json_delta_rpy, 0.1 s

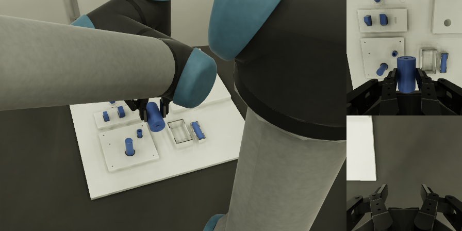R 420 -367 120, 0 0 -100, 16 -99 0, 58. L 452 -56 110, 0 0 -100, 14 -99 0, 31. Camera -126 4 716, 67 -12 -73, -17 -98 0

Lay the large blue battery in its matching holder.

{"left": {"position": {"x": 1.9, "y": -12.3, "z": -10.9}, "grip": 0.00}}
